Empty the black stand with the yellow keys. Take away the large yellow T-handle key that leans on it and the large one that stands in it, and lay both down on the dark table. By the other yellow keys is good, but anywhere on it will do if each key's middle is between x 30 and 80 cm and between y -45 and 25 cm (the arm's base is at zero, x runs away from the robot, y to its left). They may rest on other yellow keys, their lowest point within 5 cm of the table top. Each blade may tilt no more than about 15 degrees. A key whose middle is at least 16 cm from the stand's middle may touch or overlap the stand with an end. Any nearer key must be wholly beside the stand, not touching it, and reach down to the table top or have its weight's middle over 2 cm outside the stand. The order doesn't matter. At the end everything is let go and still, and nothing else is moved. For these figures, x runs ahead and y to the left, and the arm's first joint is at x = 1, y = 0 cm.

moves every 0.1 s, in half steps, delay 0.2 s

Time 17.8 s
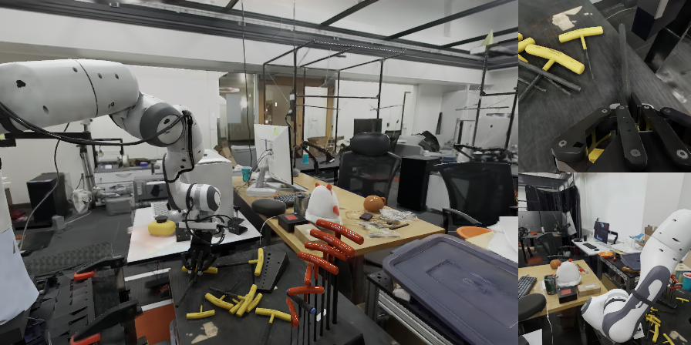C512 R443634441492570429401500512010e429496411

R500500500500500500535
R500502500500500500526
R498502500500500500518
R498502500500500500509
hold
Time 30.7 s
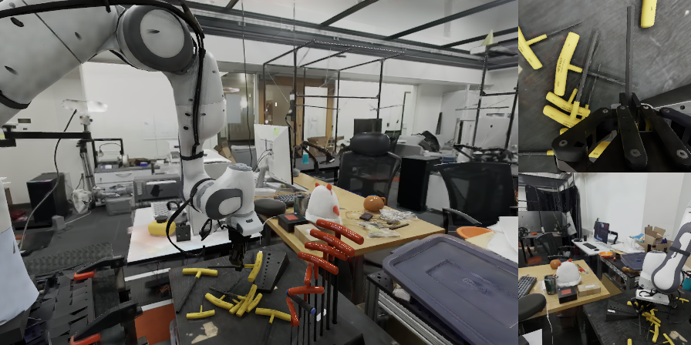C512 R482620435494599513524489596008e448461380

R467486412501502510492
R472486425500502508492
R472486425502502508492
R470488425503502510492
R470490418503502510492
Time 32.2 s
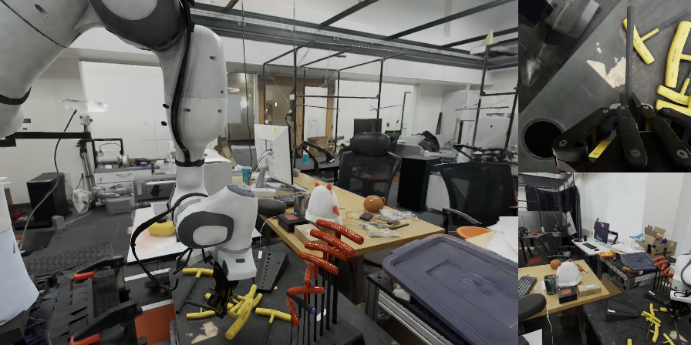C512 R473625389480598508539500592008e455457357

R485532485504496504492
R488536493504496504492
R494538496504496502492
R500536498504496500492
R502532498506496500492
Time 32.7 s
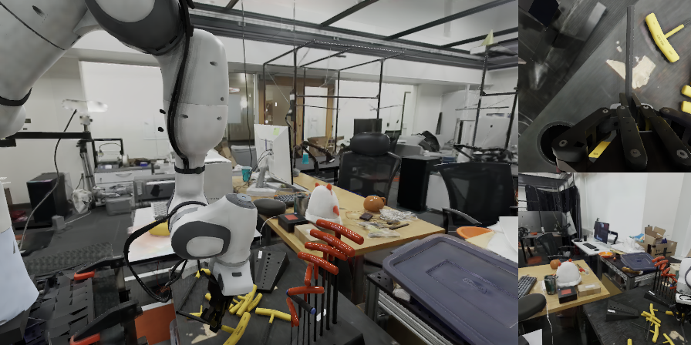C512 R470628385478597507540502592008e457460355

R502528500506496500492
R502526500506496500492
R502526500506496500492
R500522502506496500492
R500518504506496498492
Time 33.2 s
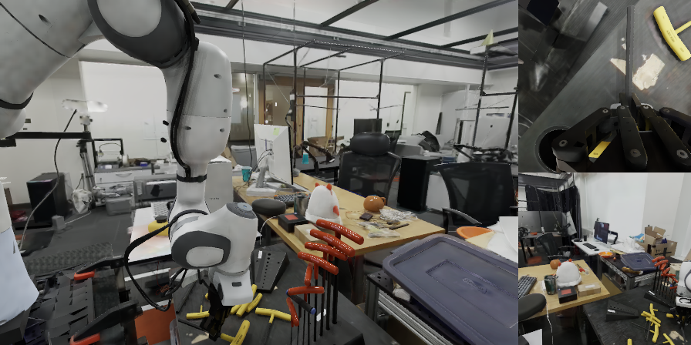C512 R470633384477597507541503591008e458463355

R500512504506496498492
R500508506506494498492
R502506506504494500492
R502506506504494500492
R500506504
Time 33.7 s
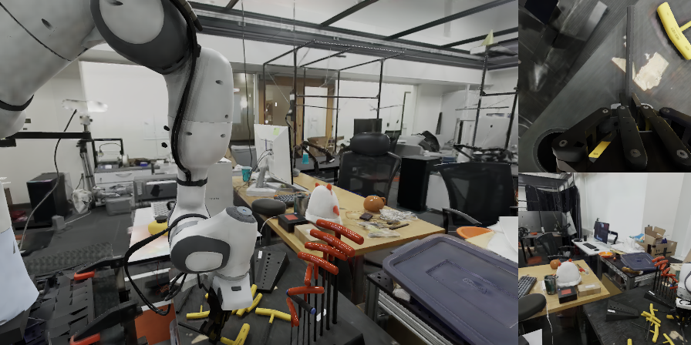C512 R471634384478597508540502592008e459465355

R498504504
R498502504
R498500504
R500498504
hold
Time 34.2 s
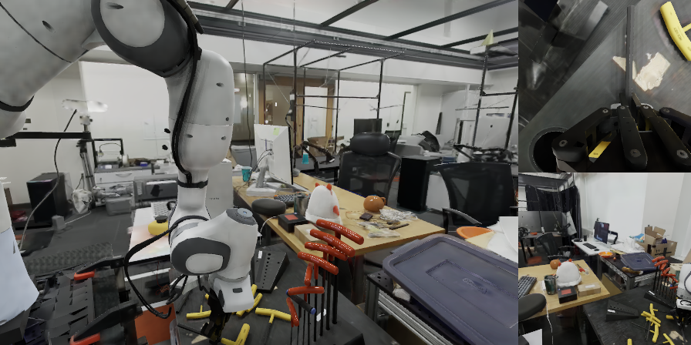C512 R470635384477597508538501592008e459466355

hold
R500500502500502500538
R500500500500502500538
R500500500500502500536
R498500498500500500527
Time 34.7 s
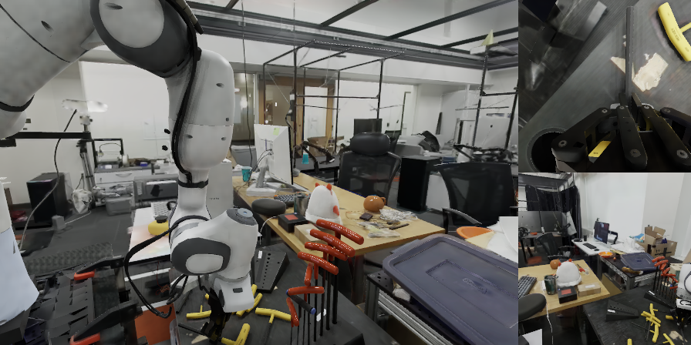C512 R471635384478597509538500592019e459466354

R498500500500500500519
R498500500500500500510
hold
hold
hold
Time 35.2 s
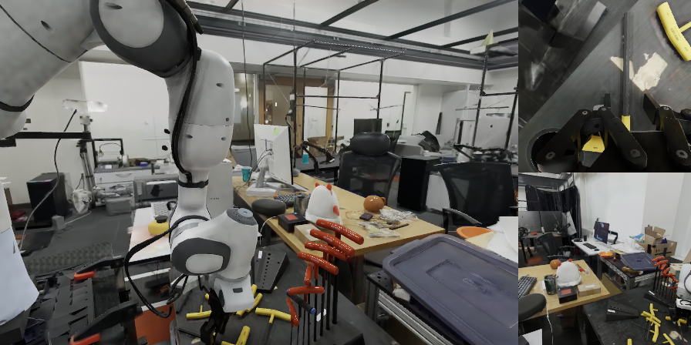C512 R471635384478597509539500592047e459465354

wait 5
R498470500
R498440500
R500392498
R500348494
R495326488
R491360484
R487364481494498502500
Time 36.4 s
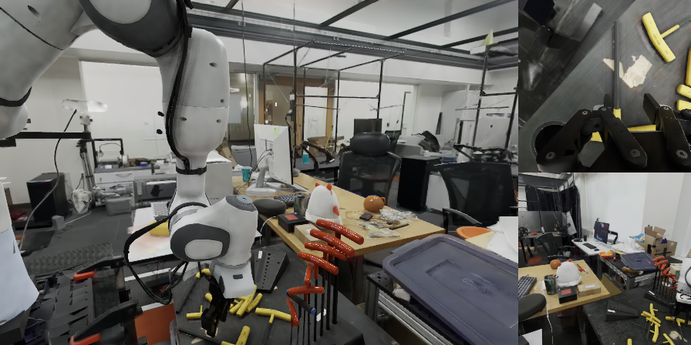C512 R472622387479597511540498592047e455456352

R483408481
R483440485
R485466487
R487480489
R494486492
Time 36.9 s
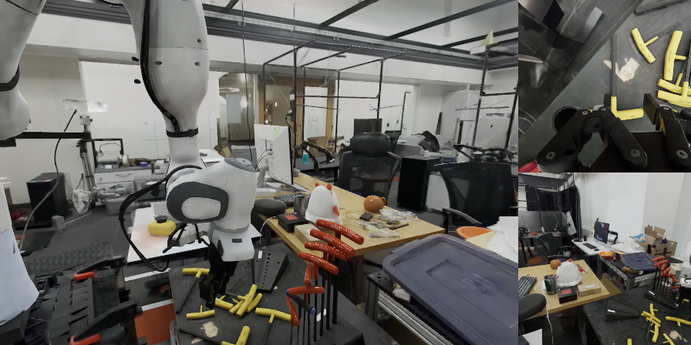C512 R471606385479597510539500592047e445441349

R500490496
R502494500
R502496502
hold
hold
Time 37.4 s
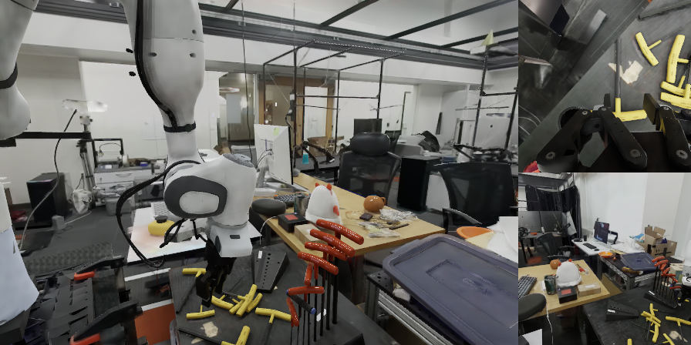C512 R470605384478597509539501592047e444439349

hold
hold
hold
hold
hold
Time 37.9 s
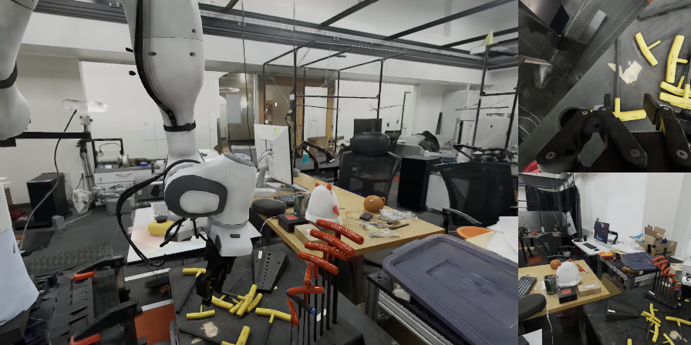C512 R470605384478597509539501592047e444439349

hold
hold
hold
hold
hold
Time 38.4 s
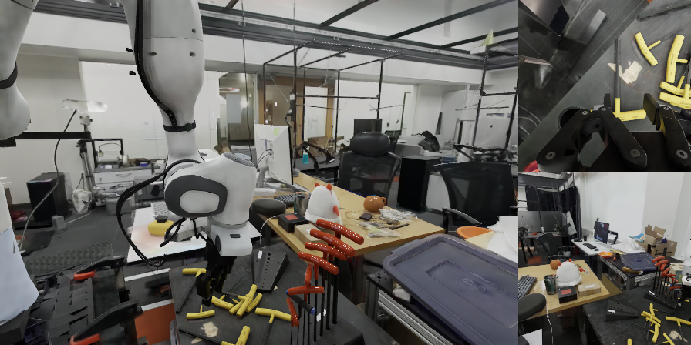C512 R470605384478597509539501592047e444439349

hold
hold
hold
hold
hold
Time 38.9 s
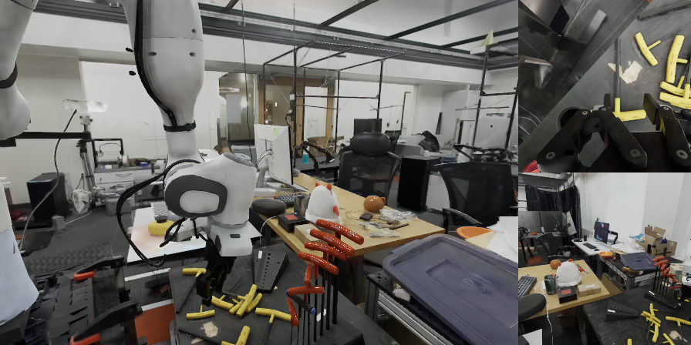C512 R470605384478597509539501592047e444439349

done
